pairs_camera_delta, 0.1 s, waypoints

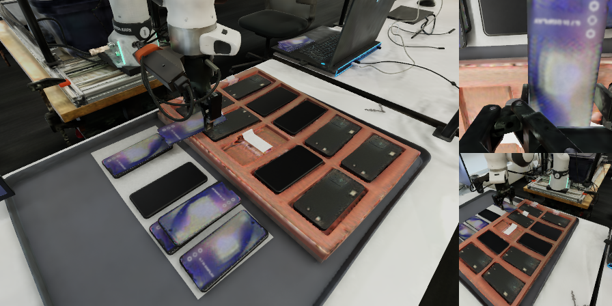R -70 -77 613, -2 73 68, -63 -54 57, 69. Camera 466, 2 -72 -69

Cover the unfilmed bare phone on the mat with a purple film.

position x=-50 y=+69 z=-59 rotation rx=+0.8 ry=-0.5 rz=-0.4 grip=-10
